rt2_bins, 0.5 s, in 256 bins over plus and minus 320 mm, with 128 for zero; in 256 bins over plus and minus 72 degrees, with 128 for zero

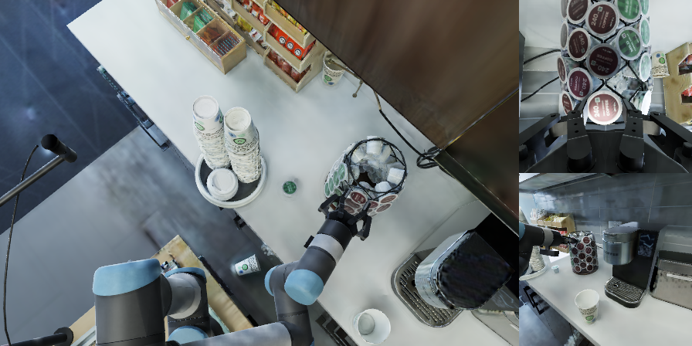R 570 -8 247, 91 22 -35, -23 97 0, 44. Camera 245 -17 1240, 18 22 -96, 75 -66 -1

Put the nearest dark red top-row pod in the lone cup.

0 119 126 132 128 128 128 165
